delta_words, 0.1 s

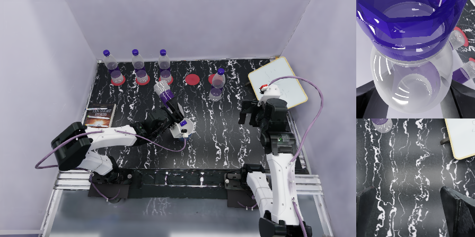R 284 710 424, 3 51 86, 100 0 -3, 91. L -49 777 518, 53 36 77, -53 85 -3, 58. Camera 958, -3 87 49, 100 3 0

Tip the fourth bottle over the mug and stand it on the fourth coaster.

R right 0 tipaway 0 L left 4 up 25 away 1 tipaway 4 ccw 1 tipright 4 close 40
